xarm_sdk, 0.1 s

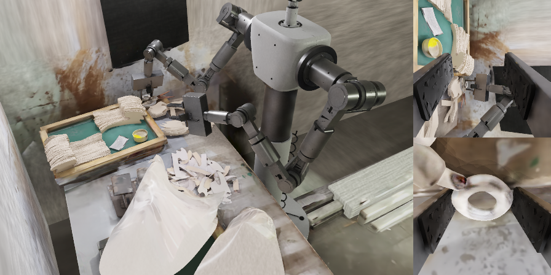R 409 -674 29, 4 -32 -95, 100 -2 5, 52. L 465 -98 282, 49 -84 -24, 5 -25 97, 47. Camera 904 1137 1126, -35 -72 -60, -90 43 0
right.set_servo_cartesian([409.0, -673.7, 29.4, 177.0, 18.8, 87.8])
right.set_gripper_position(473)
left.set_servo_cartesian([464.7, -98.0, 282.2, 103.8, -4.6, 29.5])
left.set_gripper_position(423)

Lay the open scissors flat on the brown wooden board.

right.set_servo_cartesian([409.2, -673.7, 26.7, 176.7, 18.9, 87.7])
right.set_gripper_position(103)
left.set_servo_cartesian([464.7, -97.3, 276.0, 104.5, -4.6, 29.4])
